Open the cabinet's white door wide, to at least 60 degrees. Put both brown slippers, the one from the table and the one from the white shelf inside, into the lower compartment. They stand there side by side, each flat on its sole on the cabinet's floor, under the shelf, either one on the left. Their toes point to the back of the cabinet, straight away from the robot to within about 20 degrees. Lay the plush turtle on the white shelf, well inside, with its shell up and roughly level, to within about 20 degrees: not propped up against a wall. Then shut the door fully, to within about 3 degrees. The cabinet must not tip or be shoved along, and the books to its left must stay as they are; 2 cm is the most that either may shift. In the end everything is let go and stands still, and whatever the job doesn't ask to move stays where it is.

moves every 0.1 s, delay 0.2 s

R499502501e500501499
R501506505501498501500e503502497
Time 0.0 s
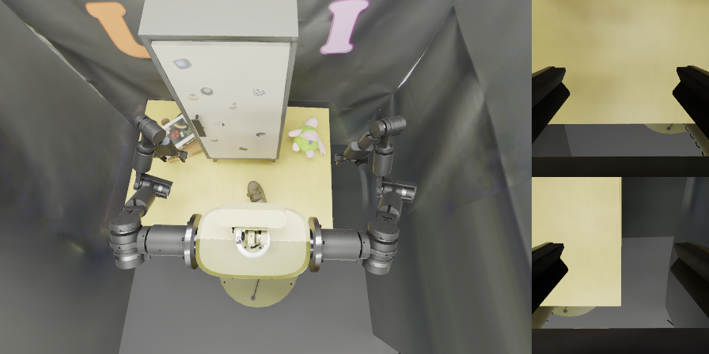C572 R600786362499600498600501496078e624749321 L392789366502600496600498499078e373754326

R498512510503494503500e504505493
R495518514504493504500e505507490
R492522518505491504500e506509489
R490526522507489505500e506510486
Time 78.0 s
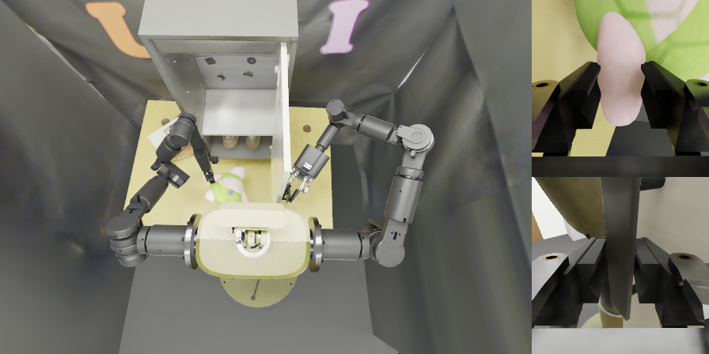C572 R521725305445527421418500557021e614667334 L442767341508597476531474409030e396736342

L498418546520473491490e492441514
L498444526513483493490e494461507
L499477510505494497490e497484502
L500495502
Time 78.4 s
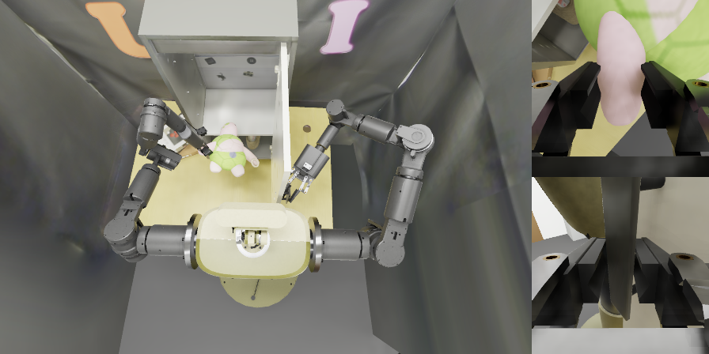C572 R521725305445527421418500557021e614667334 L442736361522597508564492423030e393715349

hold
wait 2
L503501503500498500490e501500500
L511503510499493499490e505500500
L521506519498486499490e510500501
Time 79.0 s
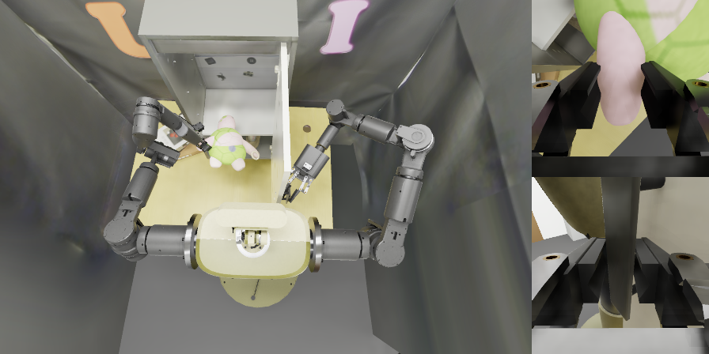C572 R521725305445527421418500557021e614667334 L442732362523597512566493426030e393711349

L528510528499480499490e514499501
L530514538501476499490e517500501
L529516546503474500490e519499500
L525517551506474501490e521498500
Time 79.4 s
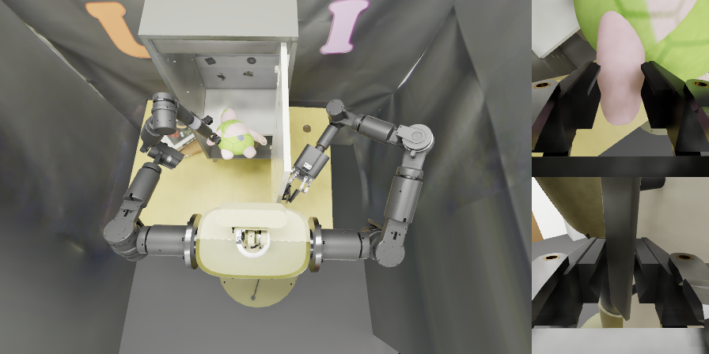C572 R521725305445527421418500557021e614667334 L451736372521596516582491444030e397711350

L519516552509476502490e520499499
L515513551511479503490e520499499
L509509544511483503490e517499499
L505504534509488502490e512499499
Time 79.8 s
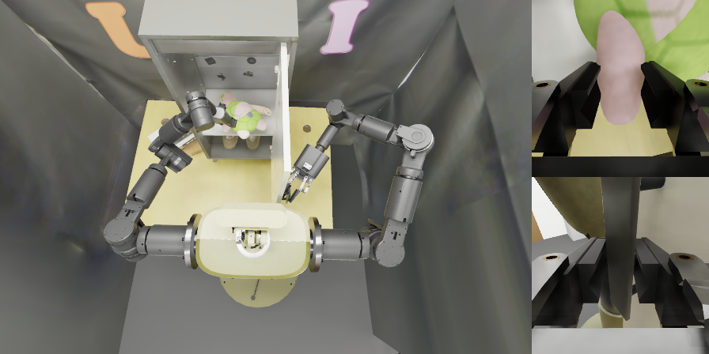C572 R521725305445527421418500557021e614667334 L461743394511594532598496478030e405711349

L503501521506493501490e507499499
L501501507503497501490e502500500
hold
hold
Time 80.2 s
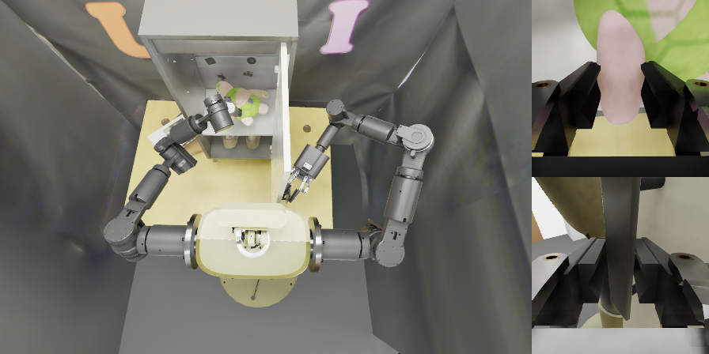C572 R521725305445527421418500557021e614667334 L463745406502590544600500494030e410710349

hold
hold
L500505502
L500511504
L500511503
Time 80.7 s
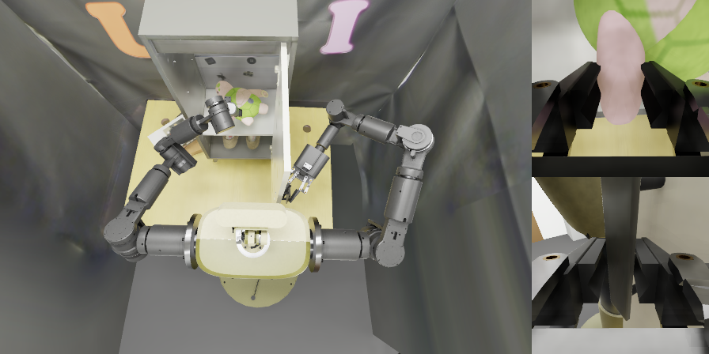C572 R521725305445527421418500557021e614667334 L464745406502590544600500494030e410711349

L500511503
L500512504
L500512503
L500506501499500500533e503509498
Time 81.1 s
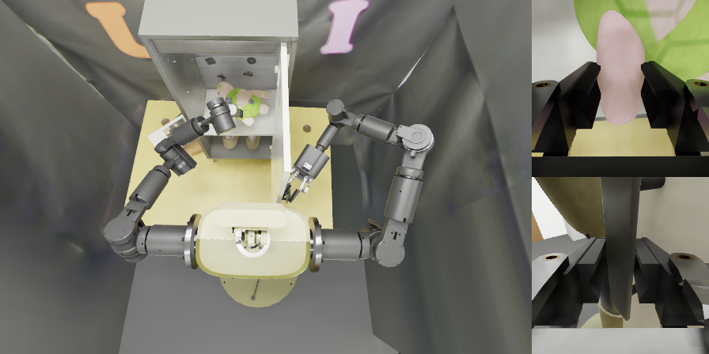C572 R521725305445527421418500557021e614667334 L464749408503590544600500494030e410713348

L499502500499501500533e504506498
L499497495499500500530
L500491492500500500512
L500489492
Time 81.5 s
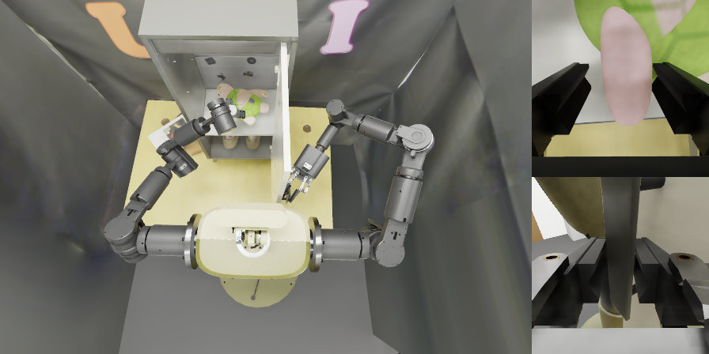C572 R521725305445527421418500557021e614667334 L464752408503590544600500494055e411716348

L500490493
L500490492
L500490491
L500489492
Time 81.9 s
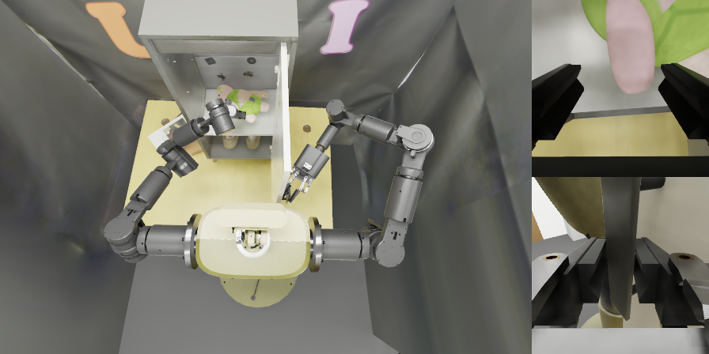C572 R521725305445527421418500557021e614667334 L463748405503590544600500494061e411714348

L499490493
L500495496
hold
hold
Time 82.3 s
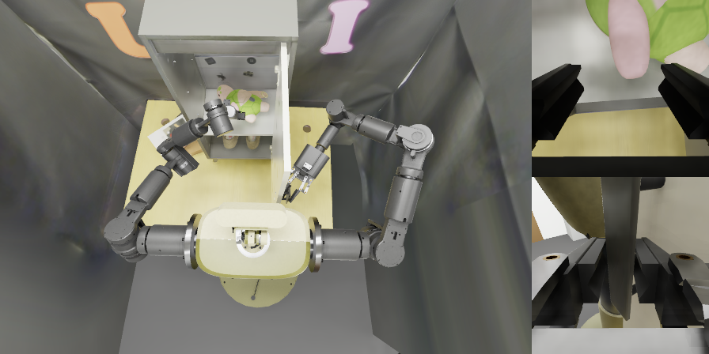C572 R521725305445527421418500557021e614667334 L463744402503590544600500494061e412713348

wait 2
L498501497499500500500e498500500
L492503489496501499500e492500501
L485505479492502499500e484500502
L477506471489503499500e479499503
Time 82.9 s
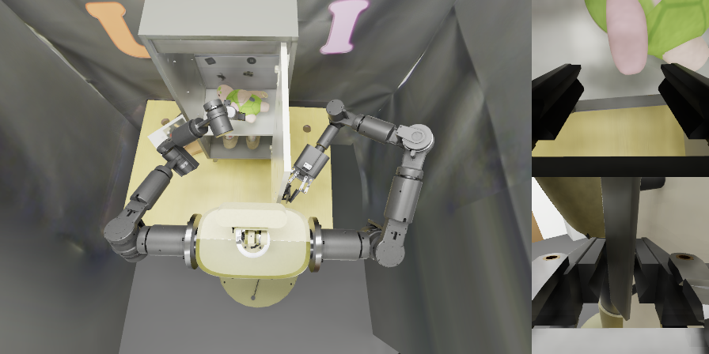C572 R521725305445527421418500557021e614667334 L463744400503591542600500493061e411712348

L471504464487504499500e474499503
L466501458486505500500e470497502
L461499456487507501500e468497501
L457496457489508502500e467497500
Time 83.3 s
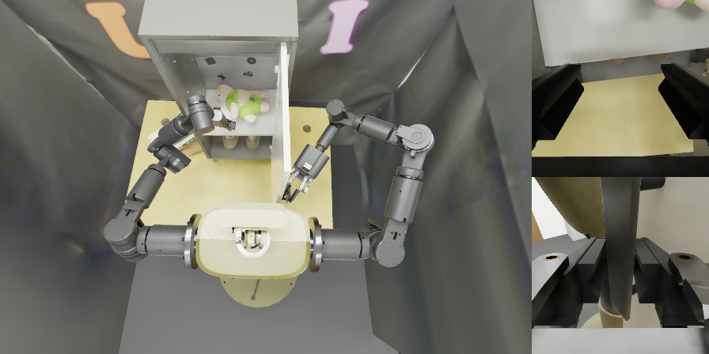C572 R521725305445527421418500557021e614667334 L452746387506596526599497488061e401712349

L456494459490507503500e469496498
L459494463492507504500e472496498
L463495470494507504500e476496497
L471496478496506503500e481498497
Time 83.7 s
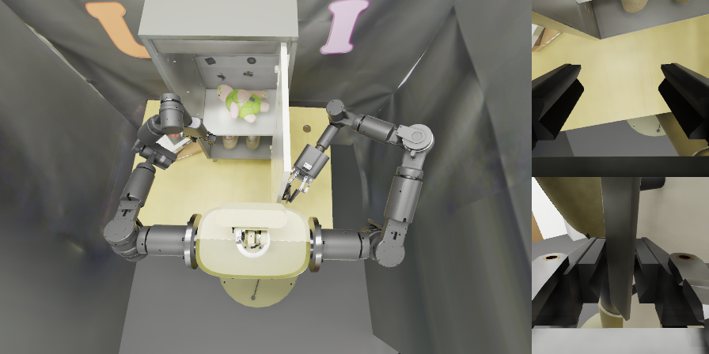C572 R521725305445527421418500557021e614667334 L432743367504600508597498477061e387711349

L483497487498503502500e489499498
L494499495e496499499
hold
hold
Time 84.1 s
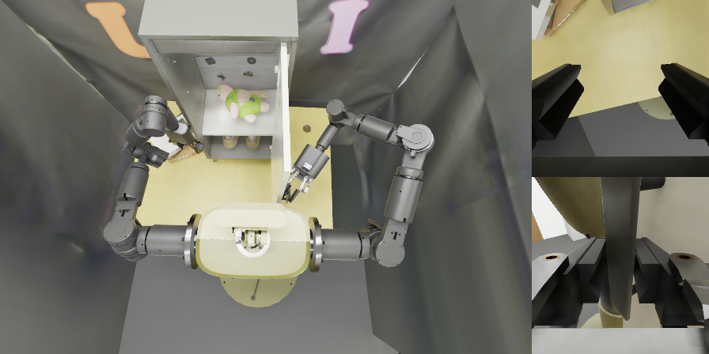C572 R521725305445527421418500557021e614667334 L424742361501600504596501472061e381710349

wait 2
L498504502500499499500e498505499
L492515508500497497500e493519496
L484530514500495496500e488536491
L475543517499493496500e485547485
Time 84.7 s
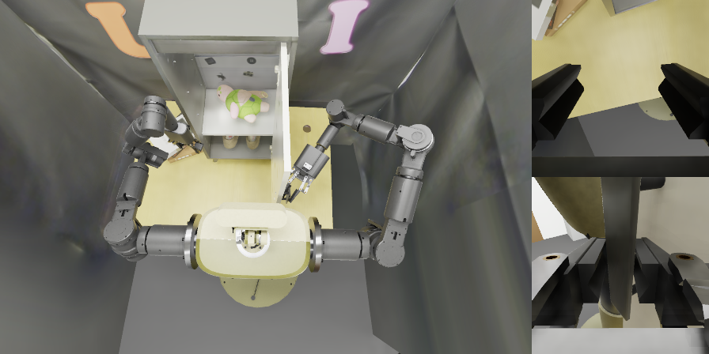C572 R521725305445527421418500557021e614667334 L423743362502600505596500473061e380713348

L465552515499490498500e482554478
L456557509499488500500e481555472
L450557501499488502500e481552468
L451551494498490503500e484544468
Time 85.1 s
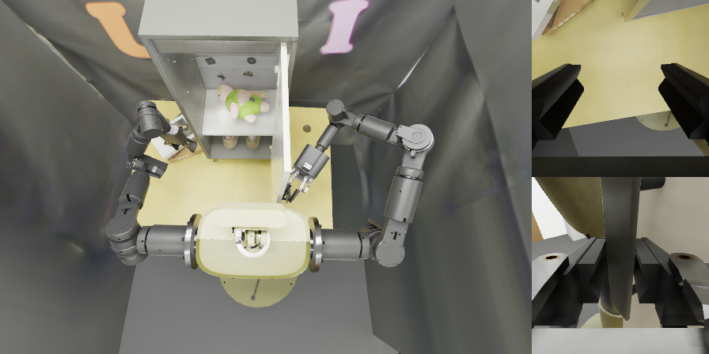C572 R521725305445527421418500557021e614667334 L410762369506600505599495484061e374731341

L458539492498492504500e488532473
L473522494499494503500e492517484
L490509497e497507493
L499502499
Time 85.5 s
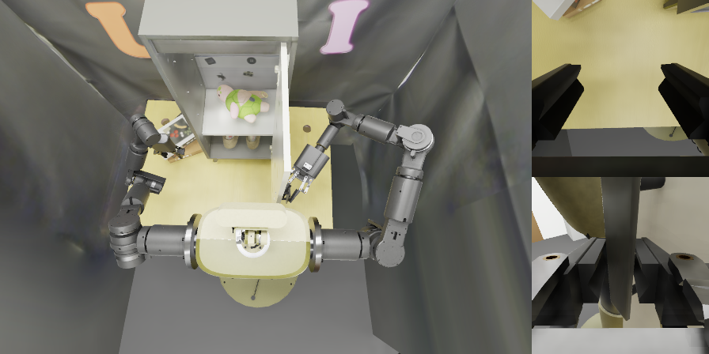C572 R521725305445527421418500557021e614667334 L392780367501600504600499497061e367748329

hold
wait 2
R494500500500502500500
R488500500500504500500
R485499500499505500500
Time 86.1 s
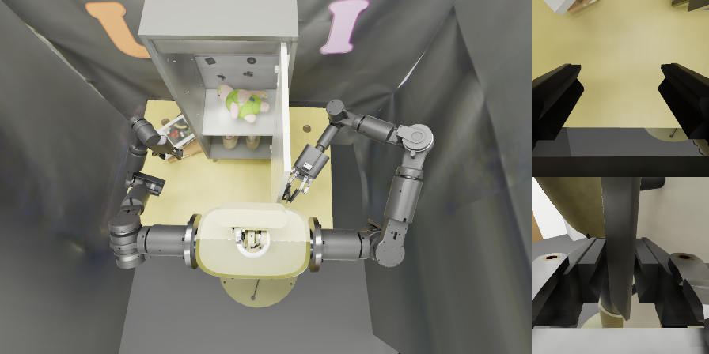C572 R521725305445527421418500557021e614667334 L390782367500600503600500499061e367749328

R486500499499505500500
R486500499500506500500
R486500500500505500500
R486499500500505500500
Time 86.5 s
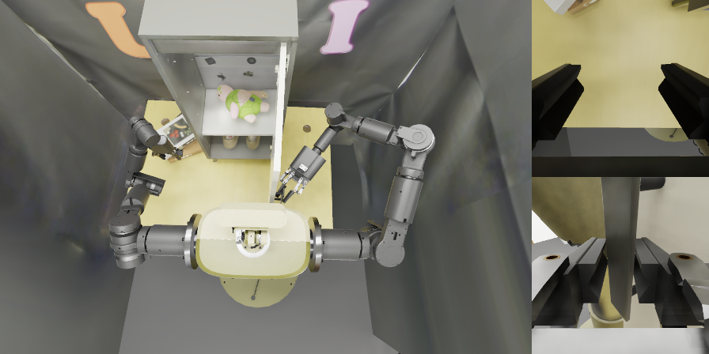C572 R514725305439526425423500564021e614666333 L390782367500600503600500499061e367749328

R491500499500503500500
R490501501500503500500
R487500501500505500500
R486500501500506500500
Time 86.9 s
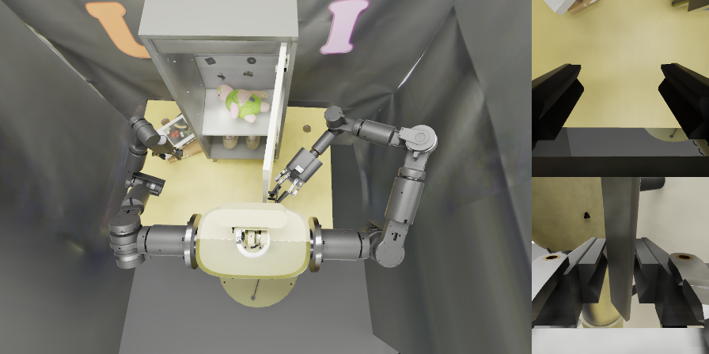C572 R510725305435526429426500567021e614665332 L390782367500600503600500499061e367749328

R486500501500505500500
R486500502500505500500
R486500502500505500500
R486500502500505500500
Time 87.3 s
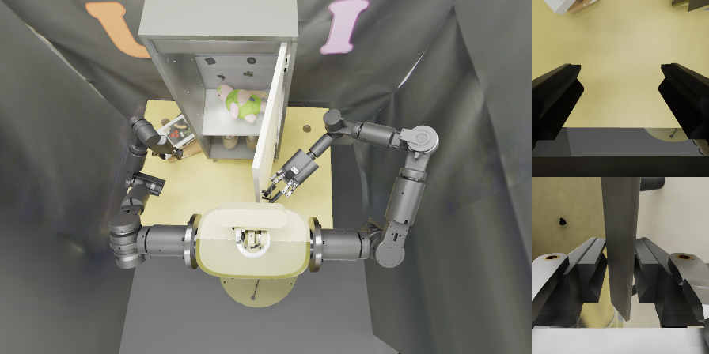C572 R504725305429526434432500573021e614664332 L390782367500600503600500499061e367749328

R491500501500503499500
R490500502500503499500
R487500502500505500500
R487500503500505500500
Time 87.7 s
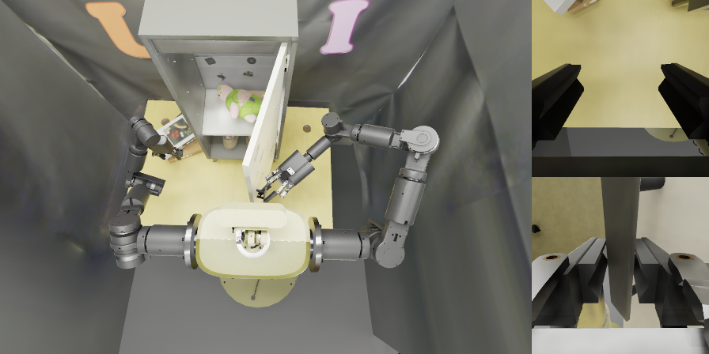C572 R499725306426526438436500577021e614663331 L390782367500600503600500499061e367749328

R487500503500505500500
R486500503500505500500
R486500503500505500500
R486500503500505500500
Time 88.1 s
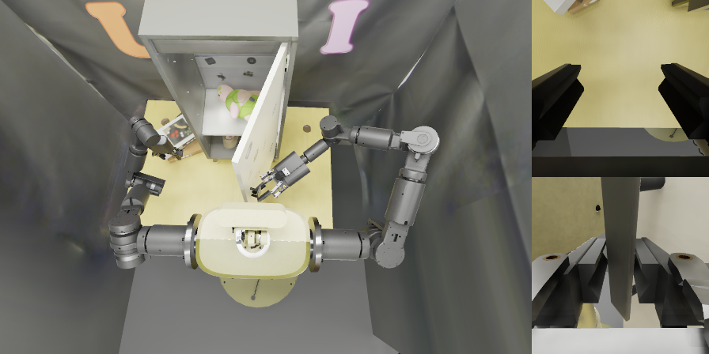C572 R493725307421526444442500581021e613662331 L390782367500600503600500499061e367749328

R491500502500503500500
R492500503500503500500
R488500504500505500500
R486500505500505500500
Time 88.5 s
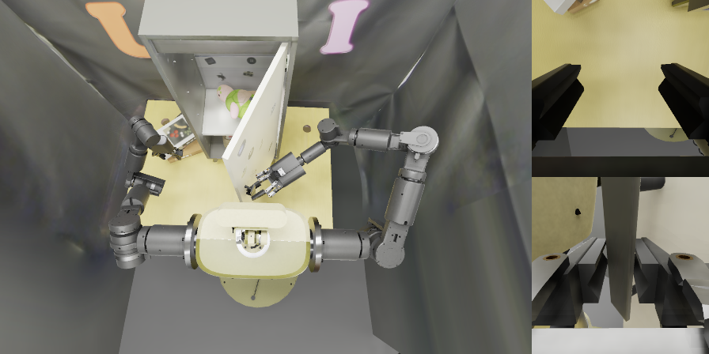C572 R488725309418526449447500585020e612662331 L390782367500600503600500499061e367749328

R487500505500505500500
R487501505500505500500
R487500505500505500500
R487500505500505500500
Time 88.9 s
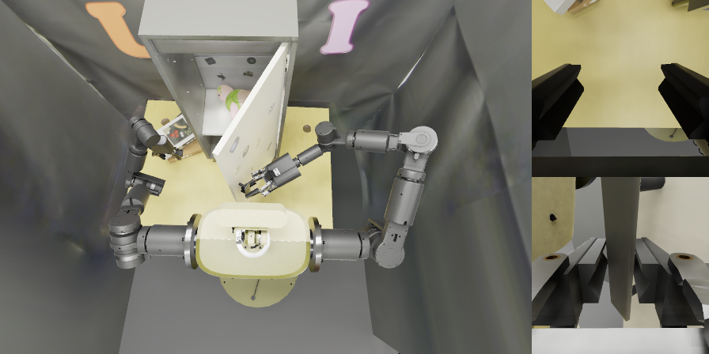C572 R482725311414526455454500589021e611662332 L390782367500600503600500499061e367749328

R491500503500503500500
R492500504500503500500
R489500506500505500500
R487500507499505500500
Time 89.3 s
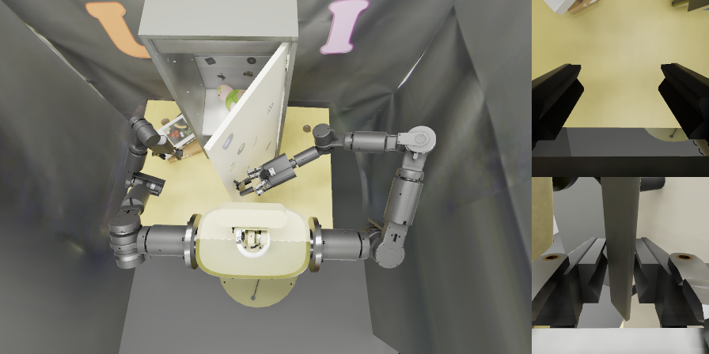C572 R478725313412526461460500591020e610662332 L390782367500600503600500499061e367749328

R488500506500505500500
R488500506500505500500
R488501507500505500500
R488500507500505500500
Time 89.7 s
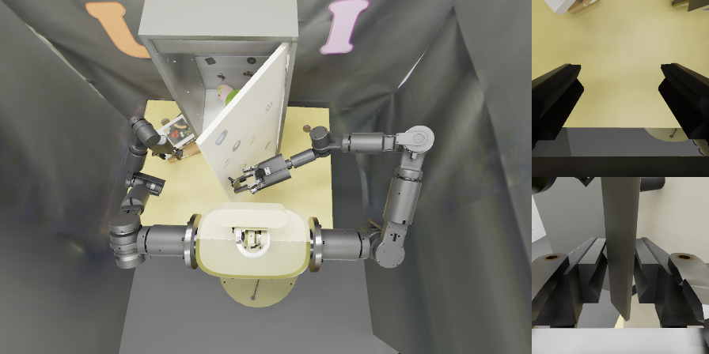C572 R473725316409526468466500594021e609663333 L390782367500600503600500499061e367749328

R492500504500503499500
R492500505500503500500
R489500508500505500500
R488500509499505500500
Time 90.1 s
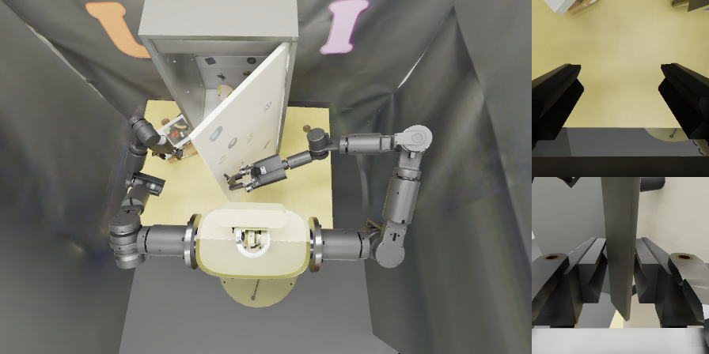C572 R468725319407526473472500596021e607664334 L390782367500600503600500499061e367749328

R489501508500505500500
R489501508500505500500
R489500508500505500500
R489500508500505500500
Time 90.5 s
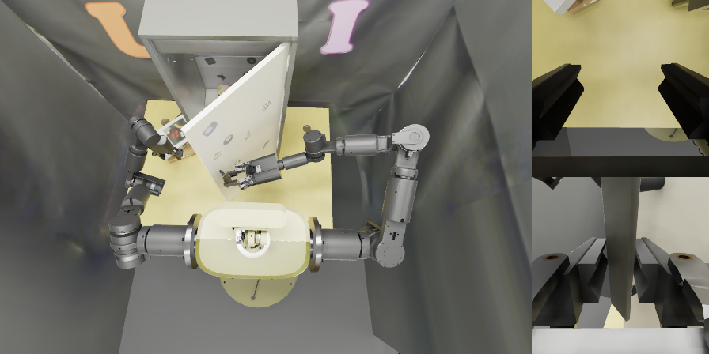C572 R463725322405526480480500598020e605665335 L390782367500600503600500499061e367749328

R492500505500503500500
R492500506500503500500
R491500508500504500500
R490500509500505500500
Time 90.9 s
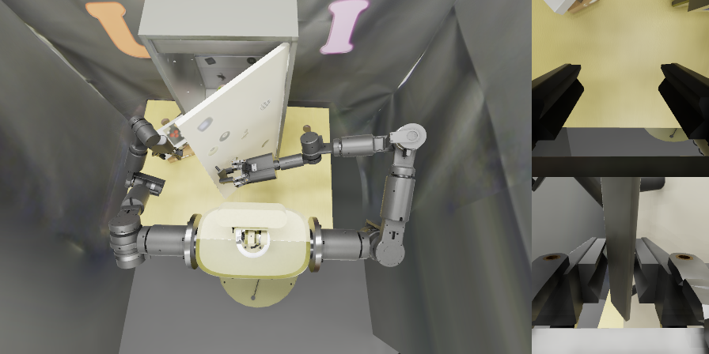C572 R459725326404526487486500599020e604668336 L390782367500600503600500499061e367749328

R490500509500505500500
R490500510500505500500
R490501510500505500500
R490501510499505500500
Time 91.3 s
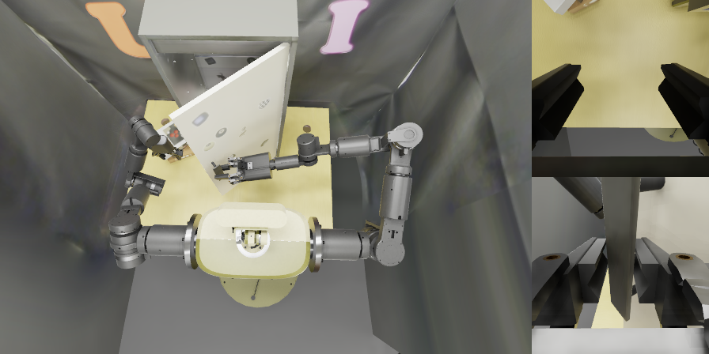C572 R455725330404526494493500600020e602671338 L390782367500600503600500499061e367749328

R494500506499503500500
R494500506500503500500
R492500510500505500500
R491500511500505500500
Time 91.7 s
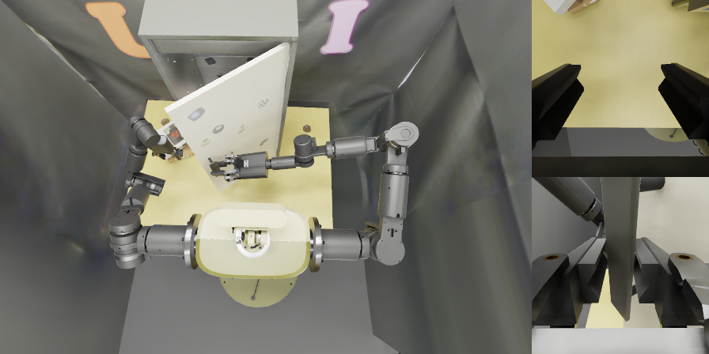C572 R452725333403526500499500600020e600675340 L390782367500600503600500499061e367749328

R491500511500505500500
R491500511500505500500
R492500511500505500500
R492500510500505500500
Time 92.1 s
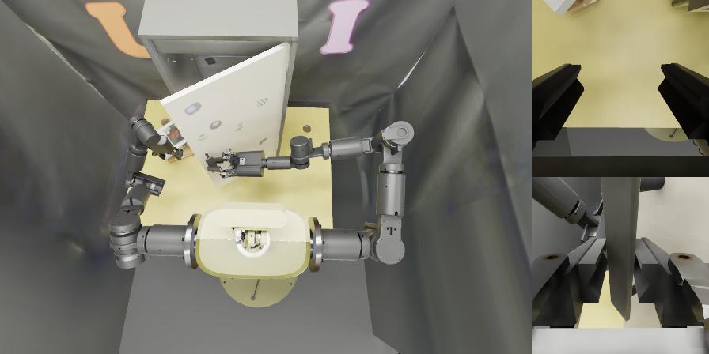C572 R448725338404526507507500600020e598679341 L390782367500600503600500499061e367749328

R494501507500503500500
R494501508500503500500
R493500510500504500500
R493500511500505500500
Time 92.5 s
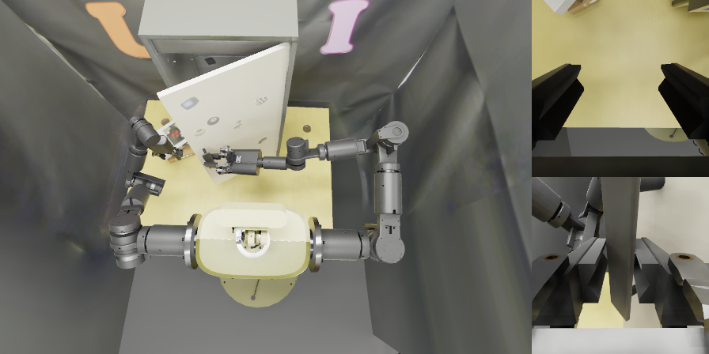C572 R445725343404526513513500599020e595683342 L390782367500600503600500499061e367749328

R493500512500505500500
R493500512500505500500
R493500512500505500500
R493500512500505500500
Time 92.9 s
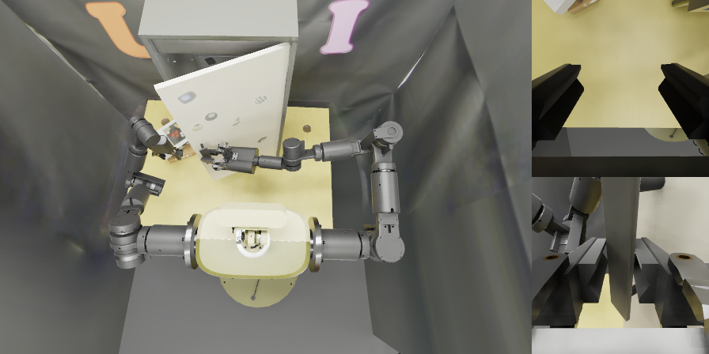C572 R442725348405526520521500598020e592686343 L390782367500600503600500499061e367749328

R495500508500503500500
R496500507500503500500
R495500511500505500500
R494500513500505500500
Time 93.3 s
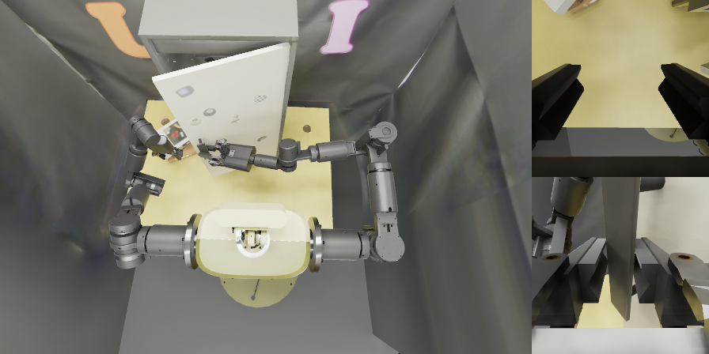C572 R439725353407526527528500596020e588689343 L390782367500600503600500499061e367749328

R495500513500505500500
R495500512500505500500
R494500512500505500500
R495500513500505500500
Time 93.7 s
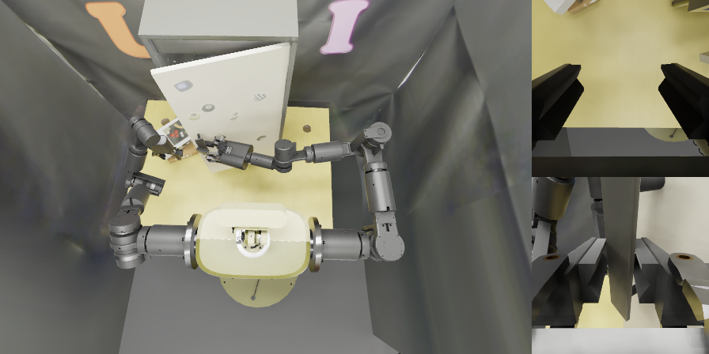C572 R437725358409526533534500594021e585691344 L390782367500600503600500499061e367749328

R496500508
R497500508500503500500
R497500512500504500500e493509500
R496501513500505500500e492510500
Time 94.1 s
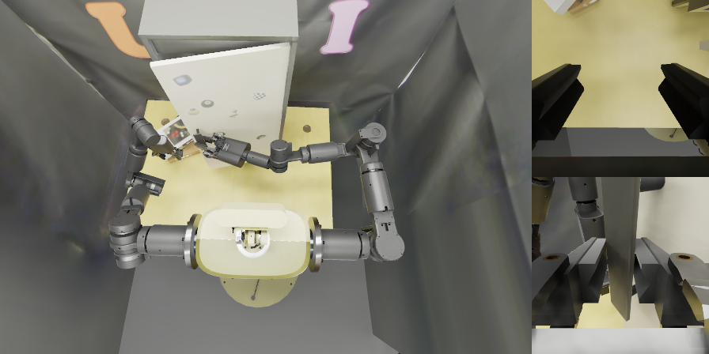C572 R436725363412526539540500592020e581693343 L390782367500600503600500499061e367749328

R496501513500505500500
R496500513500505500500
R497500513500505500500
R496500513500505500500
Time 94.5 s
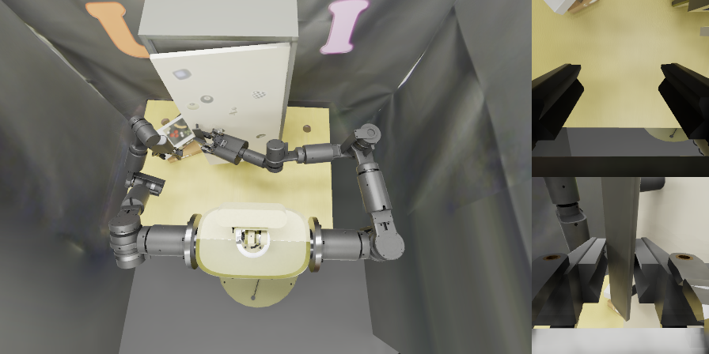C572 R434725369415526545547500588020e578695343 L390782367500600503600500499061e367749328

R497499509500503500500
R498500507500502500500
R498500510500504500500e494509499
R498500508500503500500e494509499
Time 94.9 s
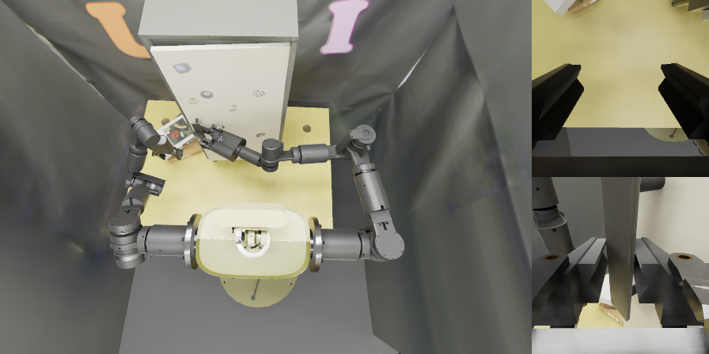C572 R433725374418526550552500585020e574696342 L390782367500600503600500499061e367749328

R499501506500502500500
R500500504
R500500502
R500500502500501500514
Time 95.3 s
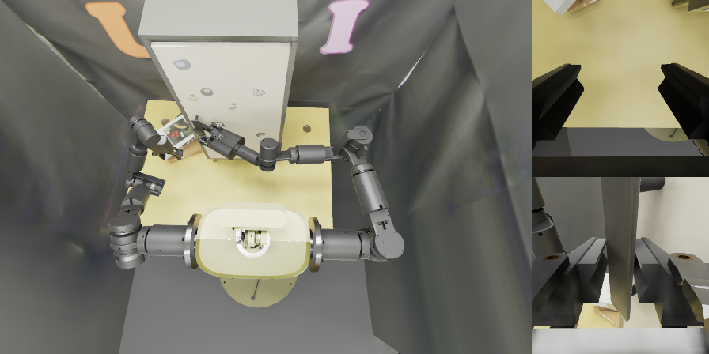C572 R433725377420526554556500583020e572699342 L390782367500600503600500499061e367749328

R500500500500501500508
R500500500500500500505
hold
hold
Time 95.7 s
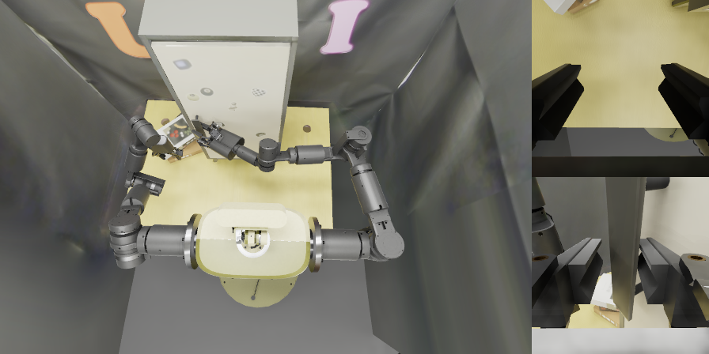C572 R433725377420526554556500583029e572699342 L390782367500600503600500499061e367749328

hold
R504498496
R509497493
R511497493
R511497494
R507498497
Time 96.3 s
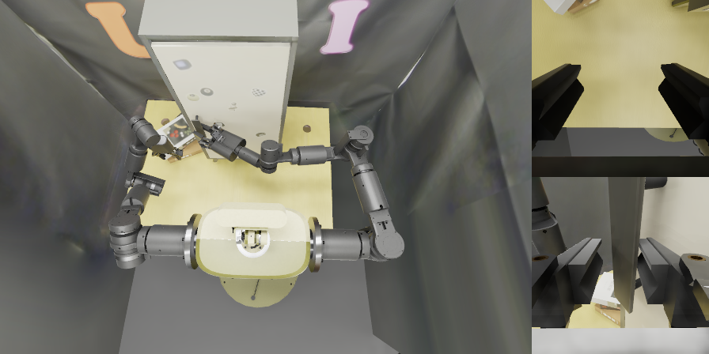C572 R435725375420526554556500583029e573698342 L390782367500600503600500499061e367749328

R507496497500500500511e506504501
R509494495500500500511e507502502
R510493494500500500508
R509494495
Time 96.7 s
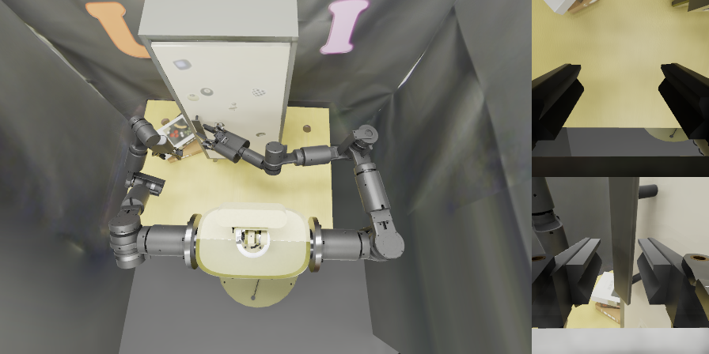C572 R438723373420526554556500583033e576698343 L390782367500600503600500499061e367749328

R508492496500500500529
R508490496500500500529
R508489496500500500521
R507490496500501500505
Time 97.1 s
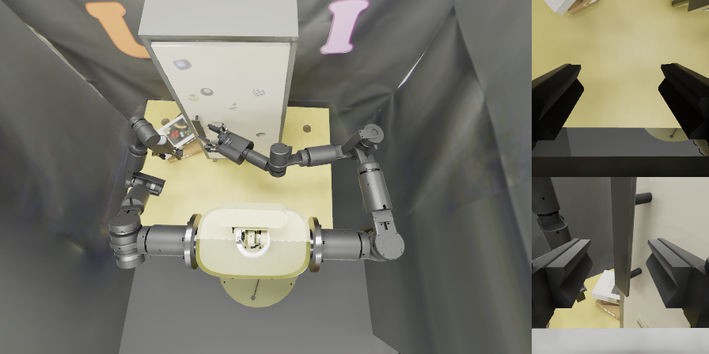C572 R442720370420526554555500583053e579696343 L390782367500600503600500499061e367749328

R504494498
R501498499
hold
hold
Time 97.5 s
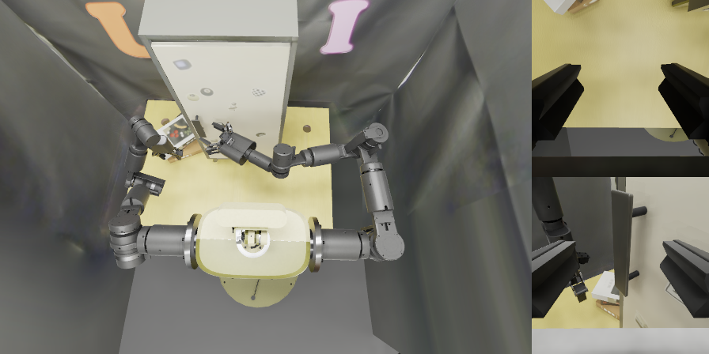C572 R444717369420526554556500583065e581694343 L390782367500600503600500499061e367749328

hold
hold
hold
hold
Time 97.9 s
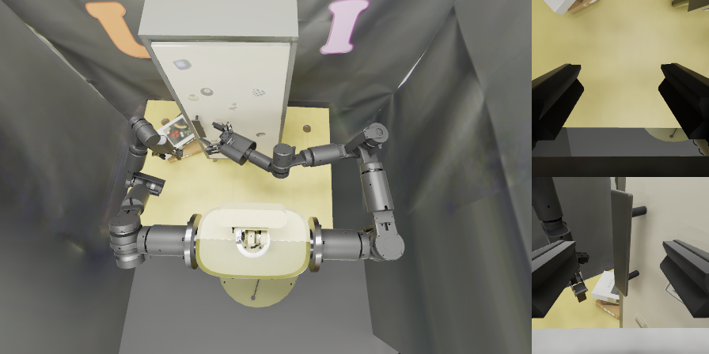C572 R444717369420526554556500583065e581694343 L390782367500600503600500499061e367749328

hold
hold
hold
hold
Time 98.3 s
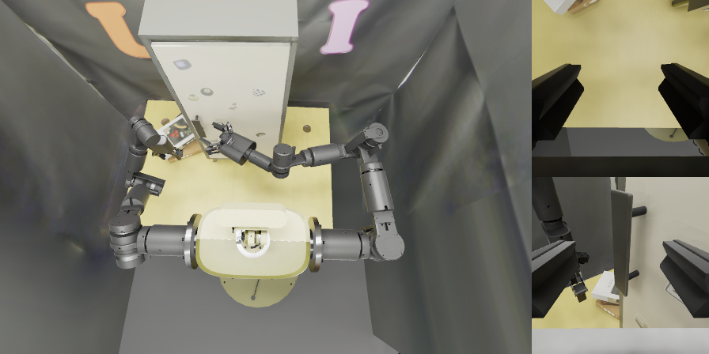C572 R444717369420526554556500583065e581694343 L390782367500600503600500499061e367749328

hold
hold
hold
hold
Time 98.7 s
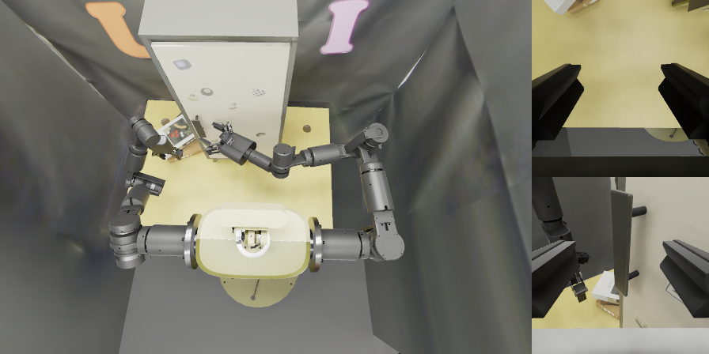C572 R444717369420526554556500583065e581694343 L390782367500600503600500499061e367749328

done
